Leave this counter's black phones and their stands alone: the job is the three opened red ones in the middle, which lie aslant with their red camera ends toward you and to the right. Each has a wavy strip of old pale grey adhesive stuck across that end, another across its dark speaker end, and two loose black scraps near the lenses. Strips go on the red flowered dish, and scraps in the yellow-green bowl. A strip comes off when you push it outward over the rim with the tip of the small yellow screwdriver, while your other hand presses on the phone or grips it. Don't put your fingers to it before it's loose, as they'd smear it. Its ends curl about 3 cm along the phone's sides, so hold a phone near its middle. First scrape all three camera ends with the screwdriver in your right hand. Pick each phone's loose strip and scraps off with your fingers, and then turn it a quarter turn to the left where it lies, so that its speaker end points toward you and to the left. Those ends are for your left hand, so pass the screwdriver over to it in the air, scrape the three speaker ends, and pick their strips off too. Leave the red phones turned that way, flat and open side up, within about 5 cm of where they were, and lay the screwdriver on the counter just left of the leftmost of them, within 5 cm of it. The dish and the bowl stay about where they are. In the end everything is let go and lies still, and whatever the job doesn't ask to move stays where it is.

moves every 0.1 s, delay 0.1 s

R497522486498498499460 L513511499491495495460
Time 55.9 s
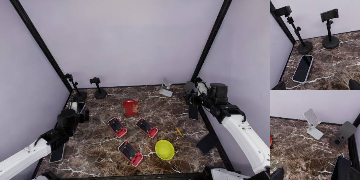C546 R577638372479551583597503523095 L404650358485536592597523507095

R495544472496496498460 L527523499482490490460
R492563459494495498460 L539531498474485485460
R490560457497493497475 L543532496471481482477
R488551462501492497481 L540537491467476480484
R486549464502490497494 L540542487463473480500
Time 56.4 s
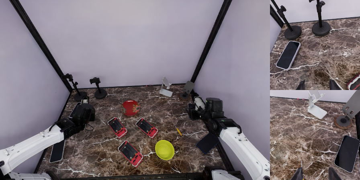C546 R577661358479562575597505523035 L418660361483559579599512512036

R485551465501490497500 L544548483459472478500
R485552465501490497500 L547550478456473478500
R486547469501490497500 L549550474454473477500
R487542473502491498500 L552547473454473477500
R489526483504492499500 L549541472456475479500
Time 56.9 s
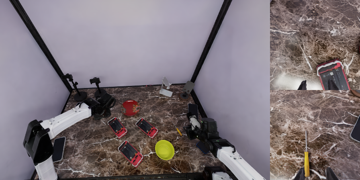C546 R574688339475570568595503531032 L441681363489594534591496541034

R490516490505493499500 L543535472459477481500
R492502499506494500500 L530523473467482486500
R493496504506495500500 L521513476473485489500
R494493505505496500500 L509502481482490494500
R494494504504496500500 L504495486489493497500
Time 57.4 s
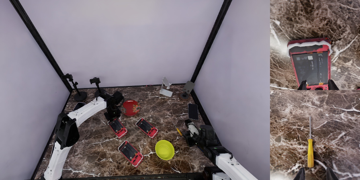C546 R573694335474569567594502534032 L455693359504600501581496558034

R494495503504496500500 L499493488493496499500
R494495503504497500500 L498493491495497500500
R495496502503497501500 L498493493496498500500
R496498501 L497493494497498501500
L497494495497499501500
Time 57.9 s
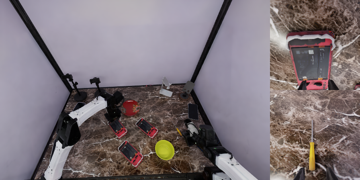C546 R572692336472567569593501537032 L456692357507600496579497562034

L498497497
L498499498
L499502499
L499504499
L500503500
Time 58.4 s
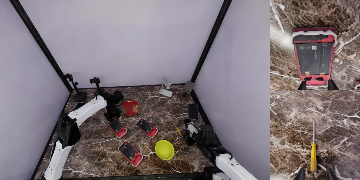C546 R571692336471566569593502538032 L455690356506600493578499562034

L500502501
hold
hold
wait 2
R496501516504503500500 L505510498498500495540
R492500532508505501500 L510520495495500491540
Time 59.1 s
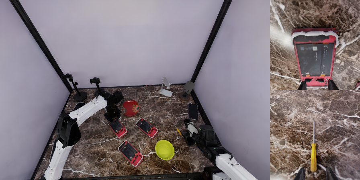C546 R571692337471566569593501538032 L455691356506600493578500562041

R489507533507504500500 L508526495494500492540
R491513526503504500500 L505524496496500495522
R496507517504504500500 L504519499499501497515
R499500513506503501500 L502518498
R500503509505503501500 L501518498
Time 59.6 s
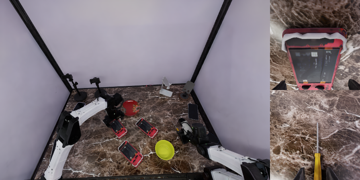C546 R566699343470567568592501539032 L456698354512599488577499564093

R501507506503503500500 L501517498
R502508504501503500500 L501515498
R502506503500503500500 L500513497499501500500
R501503503 L500511497
R502502503 L500510497
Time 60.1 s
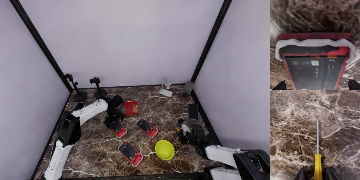C546 R566703342471567568592502538032 L456702354512599488577499564093

R502501502 L500509497
R502501502 L500507497
R502501501 L500507497
R502501501 L499507496
R502501501 L499507496
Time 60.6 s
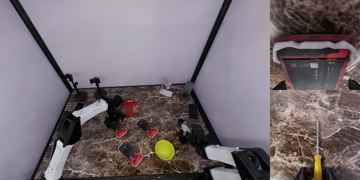C546 R566703343470567568592502538032 L456703354512599488577499564093

R502501501 L500506497
L501502499
hold
hold
hold
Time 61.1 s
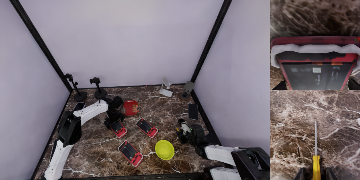C546 R567703343472566569593502536032 L456704354512598487577499564093

hold
R500501499500500500469 L500500500500501500480
R500501499500500500469 L500500500500501500480
R500501499500499500483 L500500500500501500487
R500501499499499500490 L500500500500500500493
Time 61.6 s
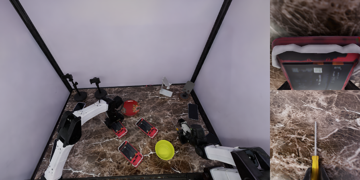C546 R567703343472566569593501536011 L456704354512598487577499563081

R499501499499499500490 L500500500500500500493
R500501499500500499490 L500500500500500500493
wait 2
L500500501
L499500503
R499485499 L499500506
R499468499 L500500508
R496449499498500501490 L500499510
R493433504498501502490 L500500511
R481433500490504504490 L499500510
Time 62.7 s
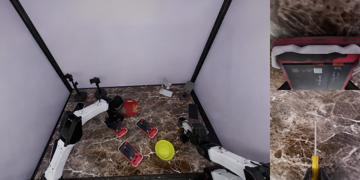C546 R566693344472564571593500537011 L456704354512598485578500562081

R472442492481508506490 L499500510
R457458488472513510490 L498500508
R450468487468518512490 L498500508
R443485487463524514490 L498500507
R439494487462527515490 L498500507
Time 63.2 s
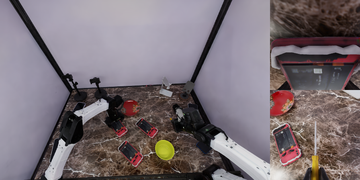C546 R544669344467576556594518530011 L456704355512598485578500562081

R436500488461530516490 L498500507
R432497491462531518490 L499500506
R428496492462532519490 L499499505
R424496491461531520490 L499499503
R421495488460529521490 L499499502
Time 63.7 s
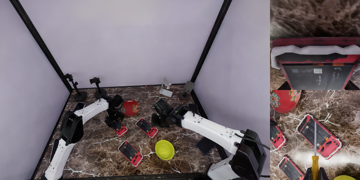C546 R518671342468590531593536493011 L456704356513598485578499563081

R419493487460528521490
R418492486459527521490
R417491486459526521490
R428497486463523519490
R439503486467520516490
